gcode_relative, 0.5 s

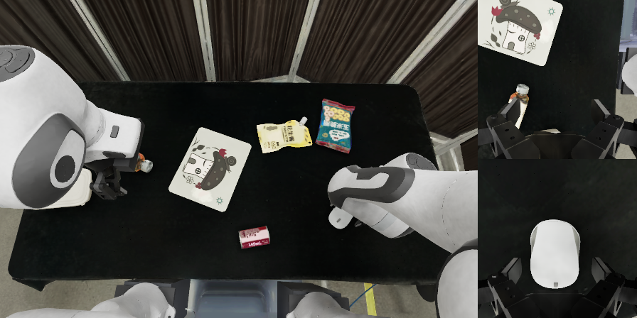R 298 -343 27, -14 11 -98, -64 -77 1, 85. L 319 243 298, -3 -1 -100, -100 1 3, 85. Camera 152 -13 838, 36 1 -93, 5 -100 0

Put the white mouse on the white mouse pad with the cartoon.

T1 G91 G1 X-0.1 Y0.4 Z-0.1 A-0.1 B0.1 C-0.3 S40.3
